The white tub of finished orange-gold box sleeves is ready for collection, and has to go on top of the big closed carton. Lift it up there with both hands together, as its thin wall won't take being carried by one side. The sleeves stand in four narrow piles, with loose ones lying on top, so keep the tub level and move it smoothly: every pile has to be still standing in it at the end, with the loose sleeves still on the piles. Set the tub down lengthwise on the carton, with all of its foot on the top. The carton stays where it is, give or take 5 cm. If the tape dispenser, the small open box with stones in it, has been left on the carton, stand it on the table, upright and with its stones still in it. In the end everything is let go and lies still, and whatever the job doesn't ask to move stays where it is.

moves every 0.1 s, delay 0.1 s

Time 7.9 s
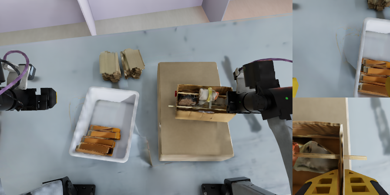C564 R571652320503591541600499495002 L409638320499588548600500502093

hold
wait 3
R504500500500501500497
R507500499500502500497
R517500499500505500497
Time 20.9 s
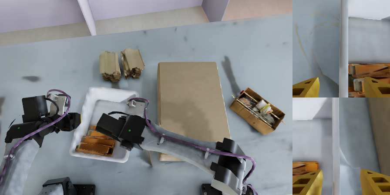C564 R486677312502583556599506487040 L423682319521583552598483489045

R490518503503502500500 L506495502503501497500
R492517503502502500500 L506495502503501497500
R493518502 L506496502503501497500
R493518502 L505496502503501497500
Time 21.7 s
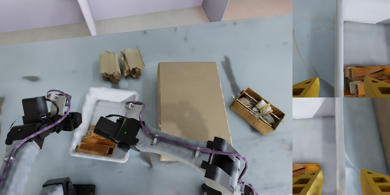C564 R483682313502582557599507485040 L424680320524580555597480487045

R501499501
hold
hold
R500503500 L500505499
R500507500 L501510499
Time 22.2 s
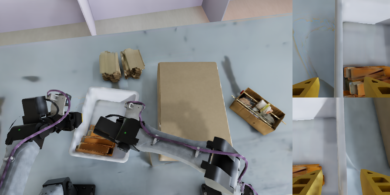C564 R483682313502582558599508485040 L425681320524580555597480487045

R499515501 L502518499
R498520501 L502520501
R497519501 L501517502
R496518501 L500513504
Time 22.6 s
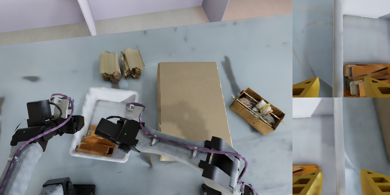C564 R483686313503582557599507485040 L425687319525581553597479487045

R496515501 L500511505
R496513501 L500511505
R496511501 L500510504
R497510501 L499510503
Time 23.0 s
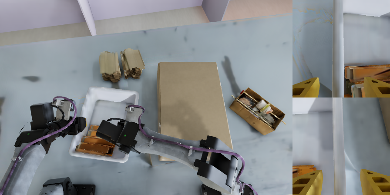C564 R483690313503582557599507485040 L426690319525580554597479487045

R497511501 L499511503
R498511500 L499511502
R498510500 L499510502
R499508500 L498509502
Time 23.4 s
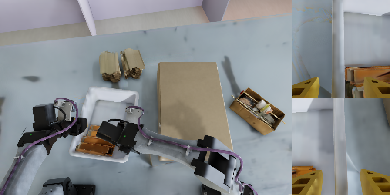C564 R482693313502582558599508485040 L426692319525580555597479486045

R499506500 L498507502
R499504500 L498506502
R499504500 L498504501
R499503500 L497504501
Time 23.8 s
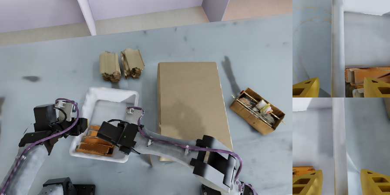C564 R482694313502582558599508485040 L427693320525579555597479486045

R500503500 L497504501498499502500
R500503500 L497504501
L497503501
L497501501
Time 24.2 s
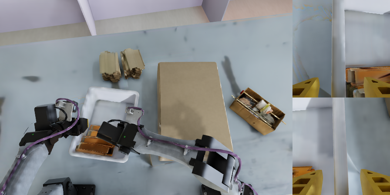C564 R482695313502582558599508485040 L427694319525580554597479487045

L498499501
hold
hold
hold
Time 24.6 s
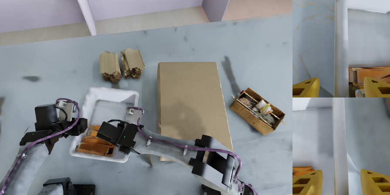C564 R482695313502582558599508485040 L426694319524581554597480487045

hold
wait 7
R500500499500500500493 L500499501500500500493
R500500499500500500493 L500500500500500500493
R500500499500500500486 L500500500500500500486
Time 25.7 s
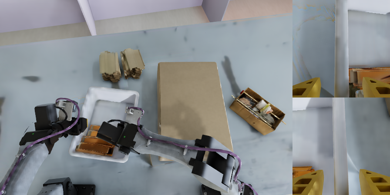C564 R482695313502582558599508485037 L426694320523581555597480487042

R500500500500500500486 L500500499500500500486
R500500500500500500486 L500501499500500500486
R500500499500500500487 L500501499500500500486
R500500499500500500489 L500501499500500500487
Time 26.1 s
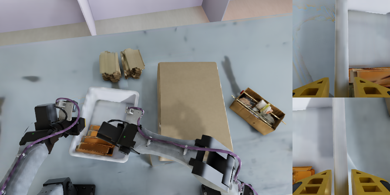C564 R482695313502582558599508485018 L426694320523581554597480487023

R500500500500500500490 L500500499500500500490
R501500500500500500494 L500501500500500500491
R501500500500500500494 L500501500500500500494
R501500500500500500494 L500501499500500500494
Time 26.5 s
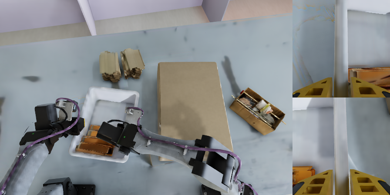C564 R482695313502582558599508485014 L426694320524581554597480487015

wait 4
R501497500 L500497500
R500493500 L500493500
R501482500 L500482500
R500470500 L500471500
R501453500 L501454500
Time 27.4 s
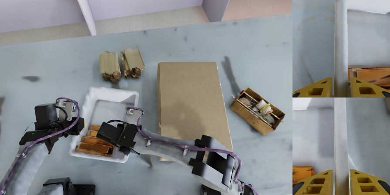C564 R482695313502582558599508486014 L426694320523581554597480487015

R504437501 L504440501
R510427501 L510431501
R516422501 L516428500502500497490
R526422501 L526429499501499495490
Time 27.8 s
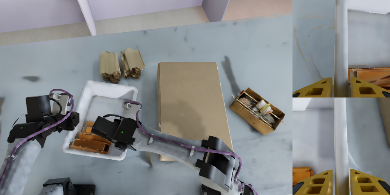C564 R480684314502582557599508486014 L425681320520582553598484488015

R532424501500499500490 L532432498501499494490
R541431502500497499490 L541439497500498493490
R545437503500496499490 L546445498499497493490
R548449504500496499490 L549457499499497493490
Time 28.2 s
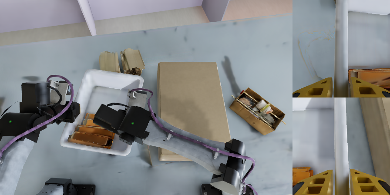C564 R489662314503581558598508485014 L433659322518581555598487487015

R546457504499495500490 L547465499498496494490
R539467504499495501490 L541474498498496494490
R538474504500495502490 L541479499498496495490
R540478505500495502490 L542482500499496496490
